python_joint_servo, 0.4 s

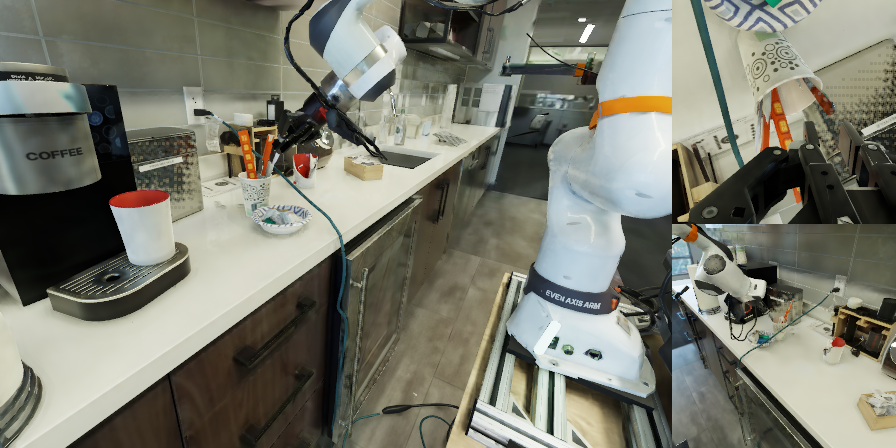R joints 22 -3 -14 -133 72 171 -52, 632 46 203, 67 27 -69, 2 93 38, 23. Camera 80 646 351, 49 -78 -40, -83 -55 5
arm.servo_j([0.382, -0.060, -0.250, -2.330, 1.262, 2.979, -0.910])
arm.gripper.move(0.023)

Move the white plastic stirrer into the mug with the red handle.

arm.servo_j([0.322, -0.012, -0.333, -2.271, 1.335, 2.857, -1.078])
arm.gripper.move(0.022)
